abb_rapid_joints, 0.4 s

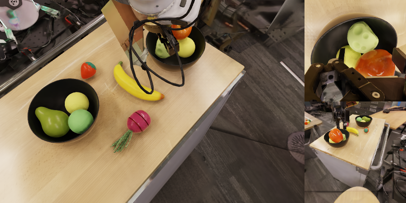R joints -2 24 9 -97 21 114 -71, 621 151 97, -12 37 -92, -91 33 25, 75. Camera 879 -195 553, -30 35 -89, 76 65 0
MoveAbsJ [-2.3,23.5,9.3,-97.3,20.6,113.9,-71.3], vmax, fine, tool0;
g_MoveTo 74.9;

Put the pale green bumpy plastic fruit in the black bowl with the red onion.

MoveAbsJ [-1.9,24.9,10.4,-102.6,21.6,121.9,-72.6], vmax, fine, tool0;
g_MoveTo 74.5;
